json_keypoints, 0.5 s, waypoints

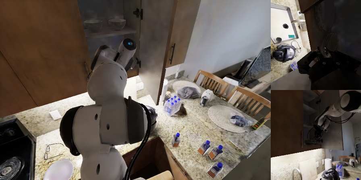R 731 -206 759, 71 3 -70, 70 -1 71, 27. Camera -94 -19 1199, 73 -29 -62, -36 -93 1
{"arm": {"points": [645.7, -208.7, 843.1, 714.8, -205.4, 742.2, 747.7, -205.9, 775.7]}}

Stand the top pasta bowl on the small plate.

{"arm": {"points": [733.2, -212.2, 854.4, 798.4, -224.9, 751.7, 831.6, -231.6, 784.4]}}
